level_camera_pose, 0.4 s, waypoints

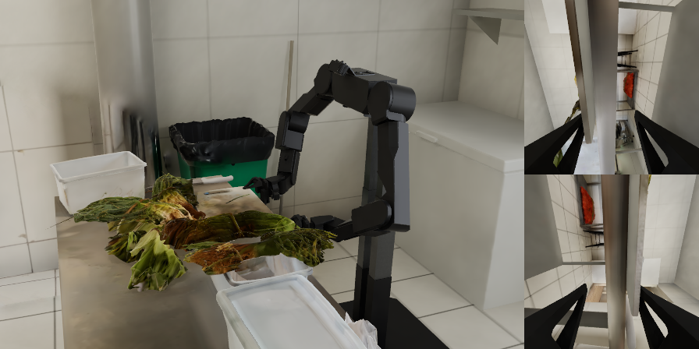R -65 859 2094, -85 9 -53, -9 -100 -3, 69. L 74 859 1721, -97 11 -22, 10 99 4, 69. Camera 833, 0 34 94, 100 0 0
R484715773415509447491400497069 L519715680403511478510599504069

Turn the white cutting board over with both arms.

R479707774415500447500400501000 L515707676401500485500600501000
